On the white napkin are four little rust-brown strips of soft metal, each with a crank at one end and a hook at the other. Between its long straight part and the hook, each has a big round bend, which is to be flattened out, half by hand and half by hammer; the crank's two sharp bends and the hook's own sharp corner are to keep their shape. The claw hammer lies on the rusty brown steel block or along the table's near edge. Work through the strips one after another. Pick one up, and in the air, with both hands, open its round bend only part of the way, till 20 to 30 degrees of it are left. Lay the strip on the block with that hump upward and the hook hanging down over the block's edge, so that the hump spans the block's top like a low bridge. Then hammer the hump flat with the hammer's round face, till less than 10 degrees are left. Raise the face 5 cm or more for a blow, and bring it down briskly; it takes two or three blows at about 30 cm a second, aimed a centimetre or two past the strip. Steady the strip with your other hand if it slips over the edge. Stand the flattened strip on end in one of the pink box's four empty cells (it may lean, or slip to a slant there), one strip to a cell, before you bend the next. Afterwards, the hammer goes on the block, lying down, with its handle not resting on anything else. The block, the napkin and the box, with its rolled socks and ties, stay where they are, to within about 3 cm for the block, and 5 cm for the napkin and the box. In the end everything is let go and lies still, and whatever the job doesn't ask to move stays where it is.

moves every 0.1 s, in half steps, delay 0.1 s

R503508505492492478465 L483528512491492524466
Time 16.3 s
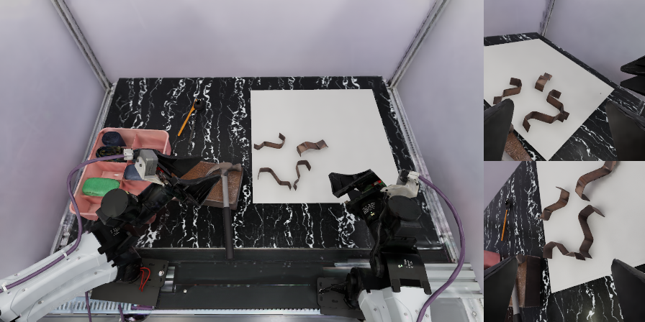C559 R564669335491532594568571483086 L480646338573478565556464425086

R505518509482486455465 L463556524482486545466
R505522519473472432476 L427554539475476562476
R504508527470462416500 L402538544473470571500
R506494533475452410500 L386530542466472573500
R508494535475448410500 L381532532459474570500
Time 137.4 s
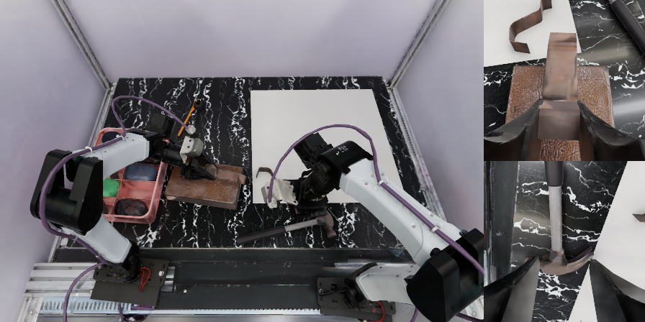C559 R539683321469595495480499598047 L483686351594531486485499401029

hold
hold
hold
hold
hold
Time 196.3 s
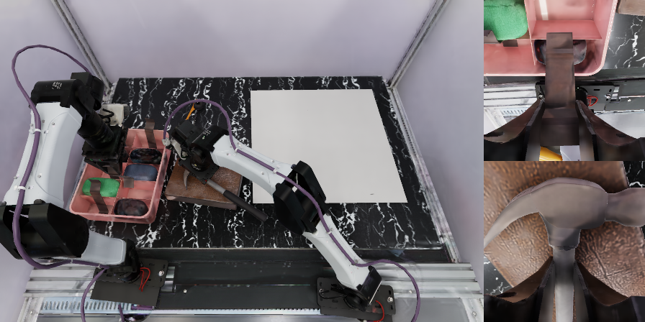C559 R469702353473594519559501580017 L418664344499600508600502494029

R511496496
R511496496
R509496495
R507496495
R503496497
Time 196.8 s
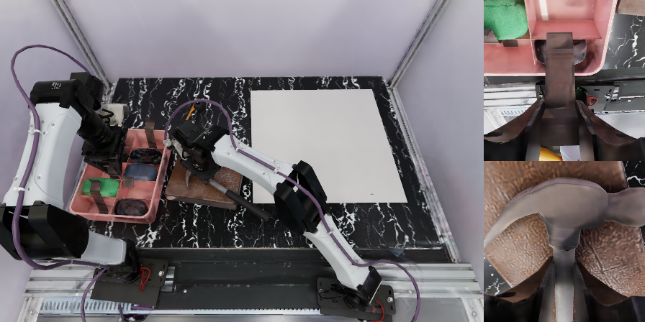C559 R471702353475595519559499581017 L418664344499600509600502494029

R500496497
R496496499
R496496499
R494496498
R493496499
R493496499
R493496499
R493496499
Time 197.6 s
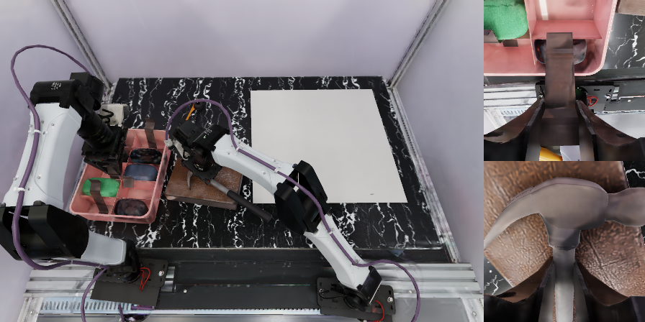C559 R472701353476595519560499580017 L418664344499600509600502494029

R494496501
R494498501
R494498501500498503540 L503526513494500501490
R494498501500498500540 L507550523492498501490
R494498501500498500539 L507578529487500503490
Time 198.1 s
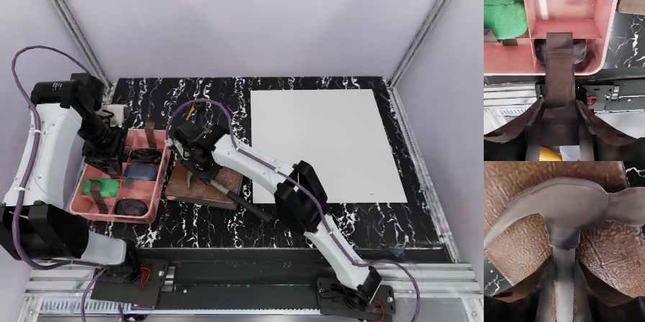C559 R472701353476595519560499580037 L418665343499600507600501494029

R494502501502498501506 L508596535487500503490
R505502494495498496500 L508600532489498501490
R514494486493498492500 L506598528490498502490
R521456481495498493500 L505578525489498501490
R522424482 L505562522487498503490
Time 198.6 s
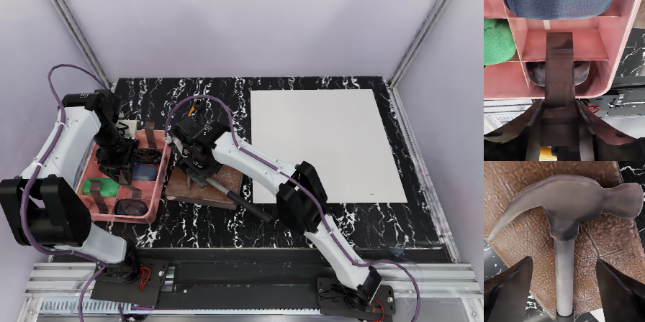C559 R472697353476595519560499580059 L418683345499600495600500493029

R542406464500498500500 L505542522489498504490
R562398449503498503500 L506534518489498504490
R576418438 L507520511493498502490
R572440443 L505512507496498502490
R542484467 L503504505
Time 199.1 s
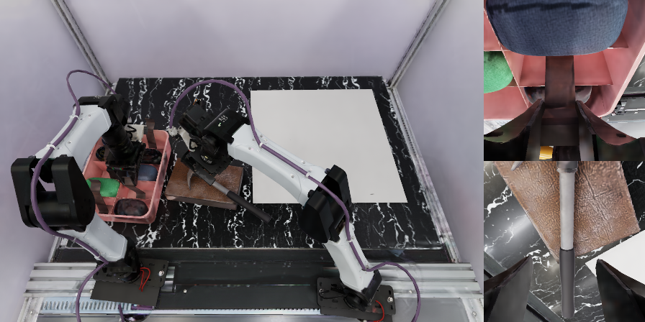C559 R481677345473594521560499580059 L419690347499599489600500493029

R523522485493498492500 L503504505
R504540498493498492500 L505504504
R502544501492498491500 L505504504
R502544501492498491500 L503502503
R502544501492498491500 L503502503
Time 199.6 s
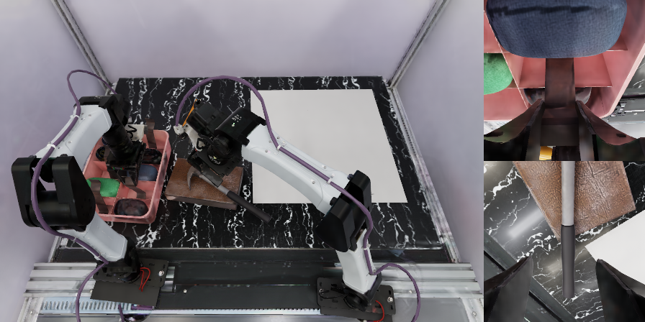C559 R485672342472593522560499580059 L419690348498599489600501493029

R502542501493498492500
R503534500495498493500
R501520498
R496504502
R495496503
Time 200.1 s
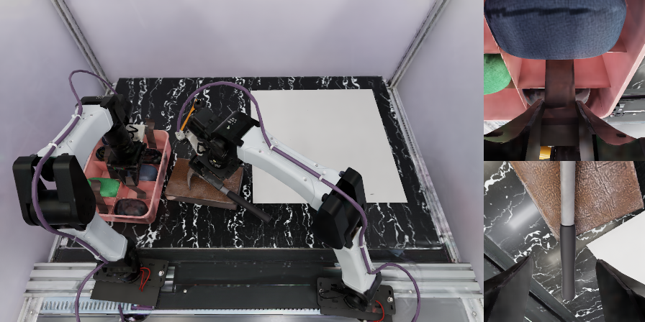C559 R486678341476595518560499580059 L419691348498599488600501494029

R495496503
R496496502
R497496503
hold
hold
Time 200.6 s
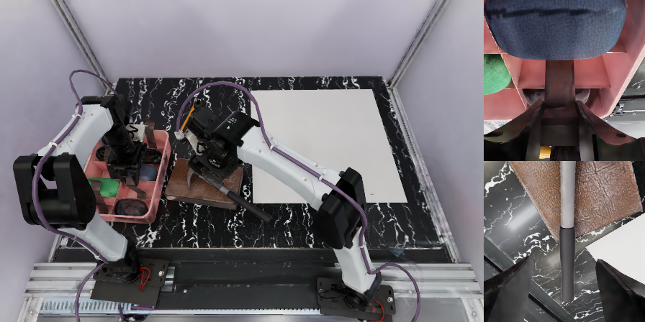C559 R485677342476595519560499580059 L419691348498599488600501494029

hold
L499500502500500500524
L499500502500500500524
L499500502500500500522
hold
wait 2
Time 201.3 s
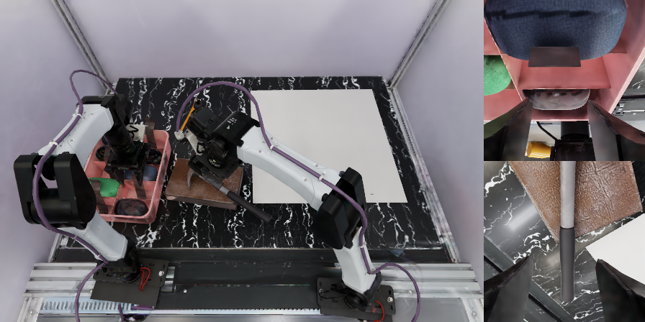C559 R485677342476595519560499580059 L419691348498599488600501494052

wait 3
L501464493511500499500
L499430486524500499500
L499398479535500498500
L500378469541500497500
L501412470527500496500
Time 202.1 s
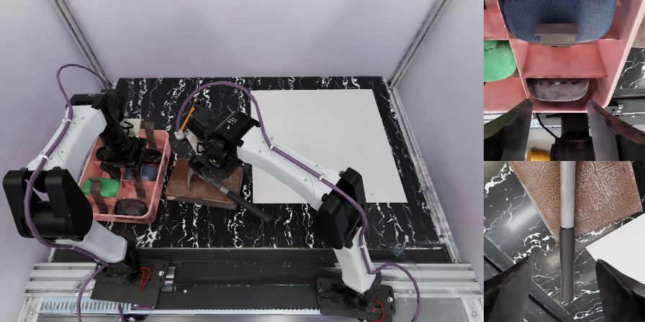C559 R485677342475595519560499580059 L419682348498600501600502494052

L500458474508502496500
L499496482494502498500
L502510488491502498500
L502506491494502498500
L502504491
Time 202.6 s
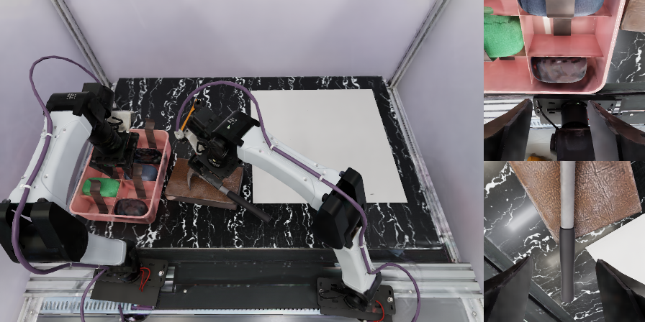C559 R485677342475595519560499580059 L419673346498599510600503494052

L501504493
L501504493
L501504496
L503504497
L503504497
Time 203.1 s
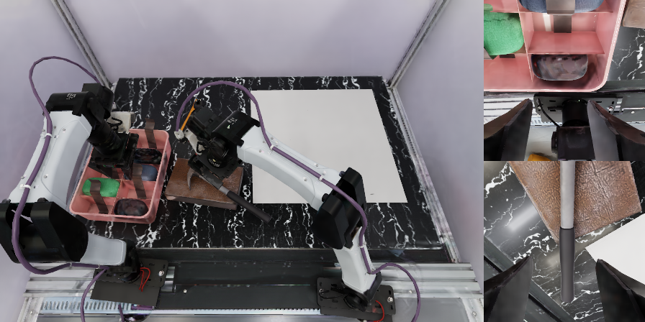C559 R485677342475595519560499580059 L419673345498600509600503494052

L503504497
L501504498
hold
hold
hold
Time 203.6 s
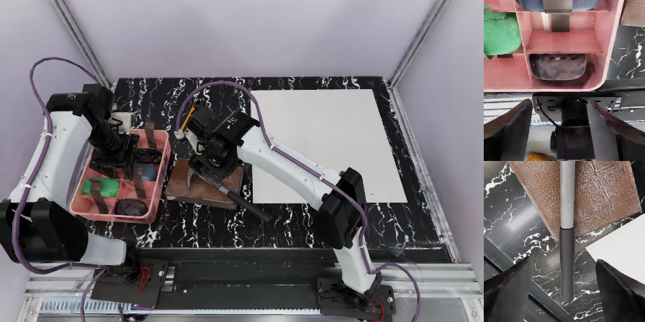C559 R485677342475595519560499580059 L419673344499600508600502493052

hold
hold
hold
hold
hold
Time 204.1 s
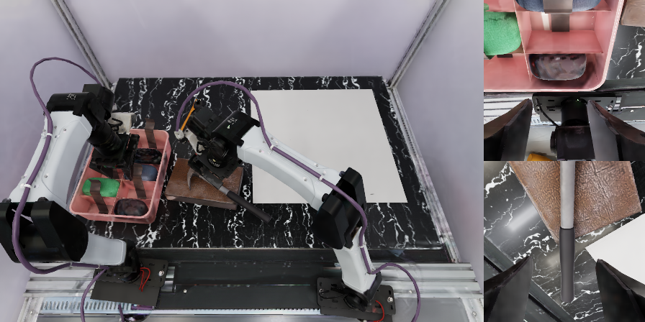C559 R485677342475595519560499580059 L419673344499600508600502493052

hold
hold
hold
hold
hold
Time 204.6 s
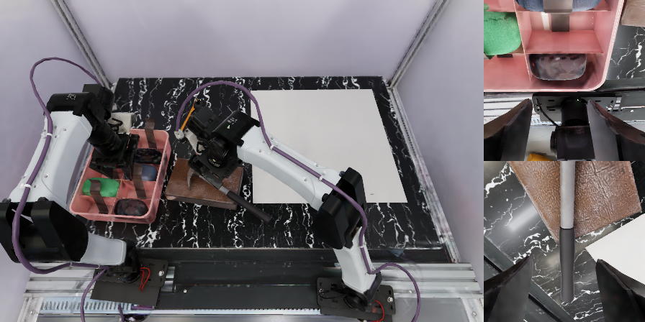C559 R485677342475595519560499580059 L419673344499600508600502493052

done
